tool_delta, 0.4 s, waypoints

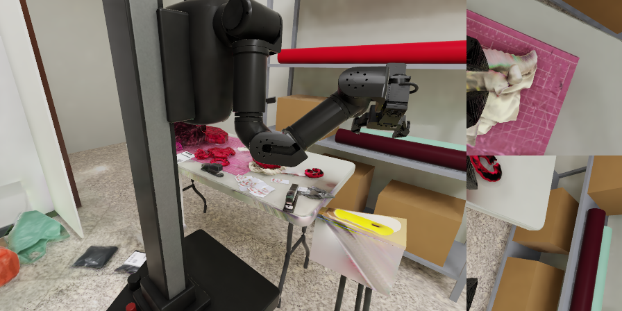R 471 221 752, 35 59 73, 90 0 -43, 92. L 162 392 1299, 28 96 -9, -33 0 -94, 20. Camera 468, 0 36 93, 100 0 0

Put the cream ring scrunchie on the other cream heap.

L491502525498499503489
